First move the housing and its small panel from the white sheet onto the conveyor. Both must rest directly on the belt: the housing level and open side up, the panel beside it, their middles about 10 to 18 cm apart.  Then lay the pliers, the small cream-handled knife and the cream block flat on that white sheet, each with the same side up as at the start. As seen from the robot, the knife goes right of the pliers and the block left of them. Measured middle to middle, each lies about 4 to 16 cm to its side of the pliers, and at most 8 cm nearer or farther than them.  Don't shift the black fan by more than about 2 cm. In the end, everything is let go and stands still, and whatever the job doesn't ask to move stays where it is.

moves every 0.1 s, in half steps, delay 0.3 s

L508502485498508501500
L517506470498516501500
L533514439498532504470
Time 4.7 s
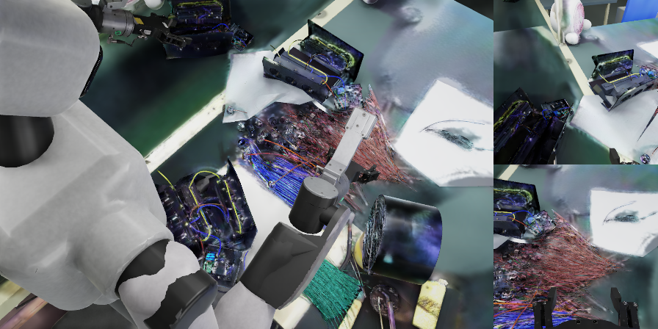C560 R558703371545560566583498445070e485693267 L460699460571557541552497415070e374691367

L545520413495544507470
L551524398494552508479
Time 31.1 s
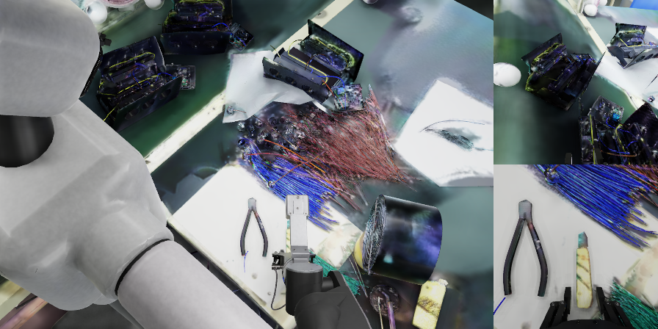C560 R525737330500587549600502496032e533626237 L410708462571563531554479418029e343672363

R599486403493520501508
R610482414493520498500
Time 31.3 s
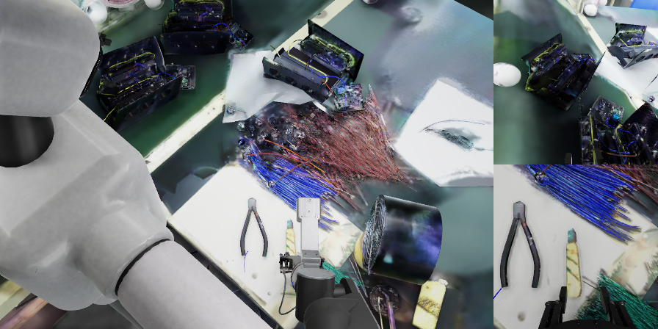C560 R530733326501587550600503492052e532618236 L410708462571563531554479418029e343672363

R616478427495520497500
R625480441496518498500
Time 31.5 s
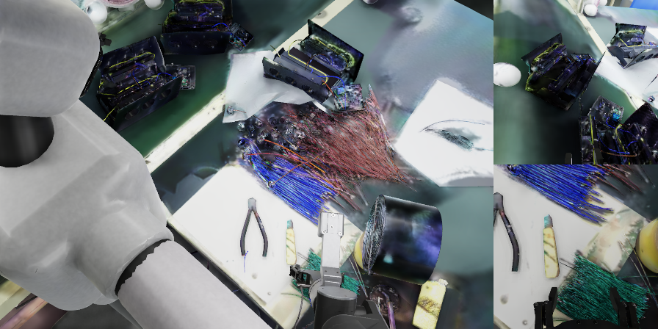C560 R539732317503587548599505485068e530611236 L410708462571563531554479418029e343672363

R630482450494518499500
R634488461492518499500
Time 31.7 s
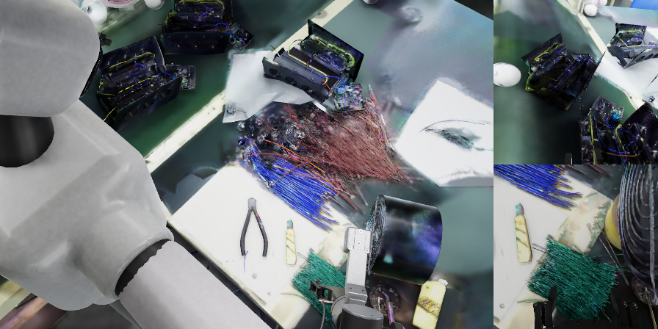C560 R549730309506588546598504478069e529605236 L410708462571563531554479418029e343672363

R632494471493518501500
R625506485493518501500
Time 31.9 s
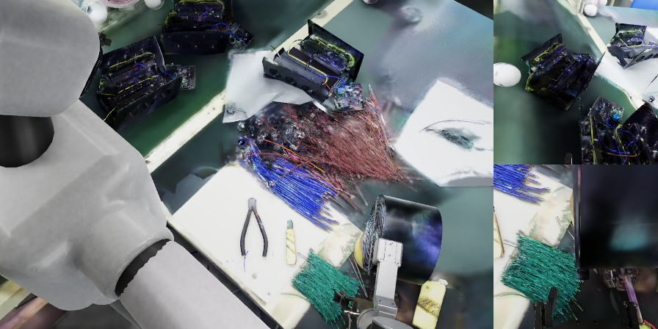C560 R561729303509589544596504472069e528604236 L410708462571563531554479418029e343672363

R620516491489516499500
R585518505492512499500
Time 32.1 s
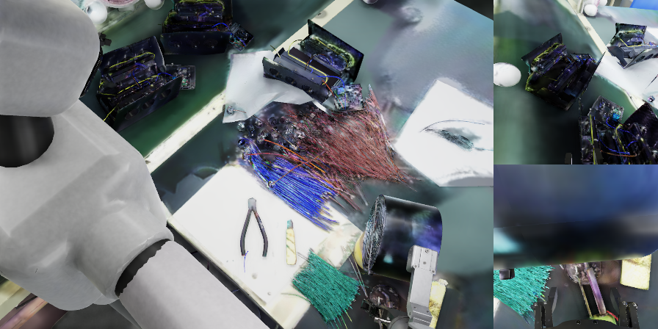C560 R574728298511591540594504466069e529607235 L410708462571563531554479418029e343672363

R557514512497510500500
R525506511
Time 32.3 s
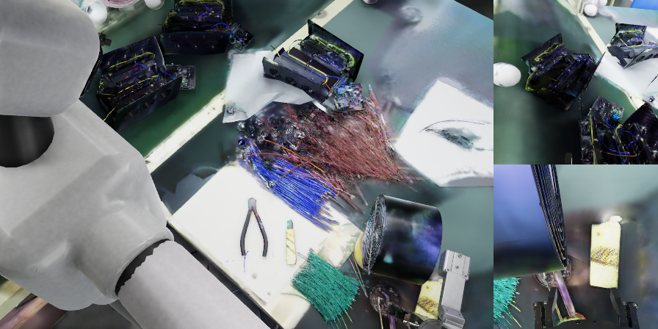C560 R586730296513593535592502461069e531613236 L410708462571563531554479418029e343672363

R510498510
R502496506
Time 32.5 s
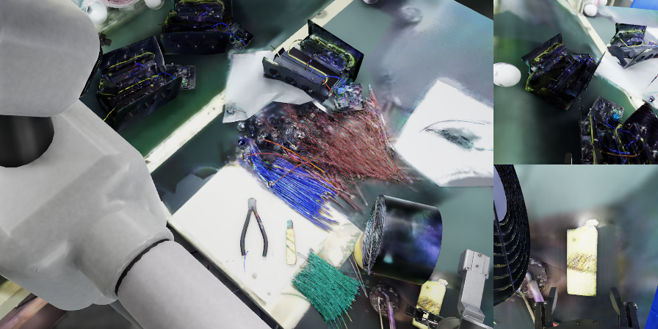C560 R594732295514594531590501457069e532620237 L410708462571563531554479418029e343672363

R503496503
R501498502
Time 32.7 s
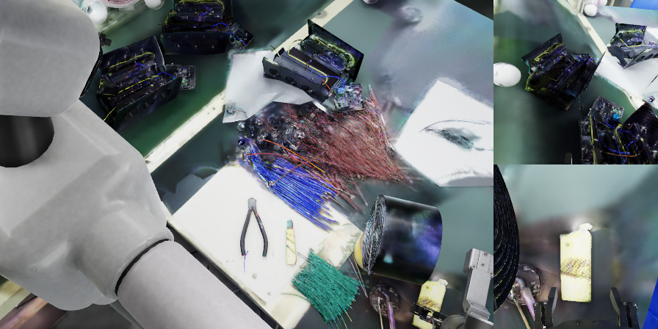C560 R596733296515594531590501456069e533623237 L410708462571563531554479418029e343672363

hold
hold
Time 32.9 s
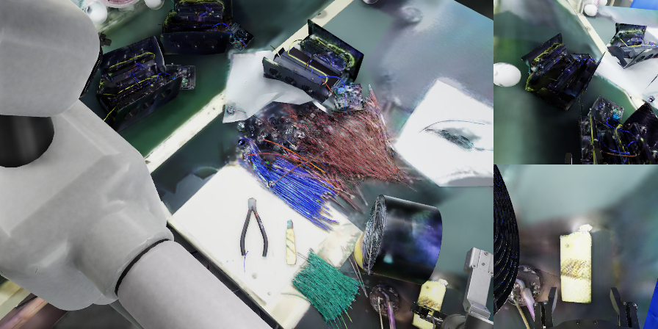C560 R596732297515594531590501456069e533623237 L410708462571563531554479418029e343672363

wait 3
R502508512
R502516522
R503528539500498500500
R507536546
R503534539
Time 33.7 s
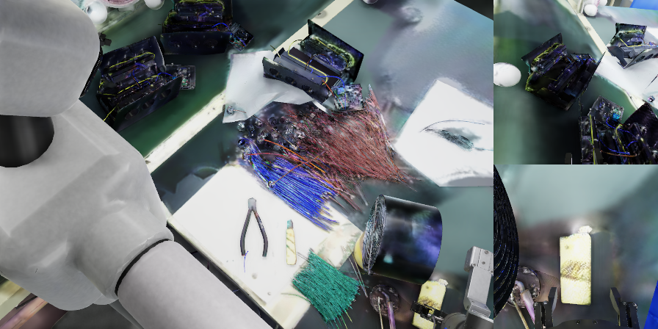C560 R596733298514594531590501456069e533625238 L410708462571563531554479418029e343672363

R504530523
R504522507
